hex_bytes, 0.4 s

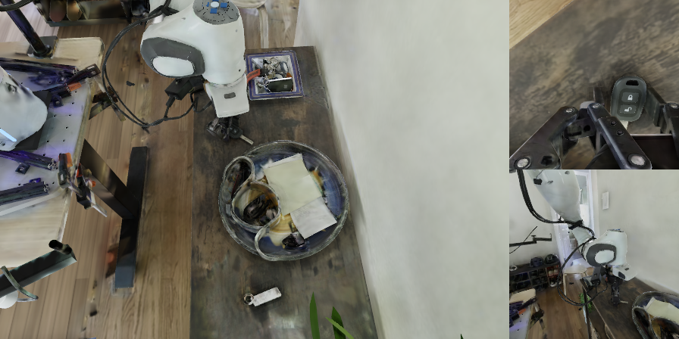R -61 685 458, 0 100 0, 52 0 86, 44. Camera 700, 0 89 45, 100 0 0

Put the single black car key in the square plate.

7F47FD8068008008007F8
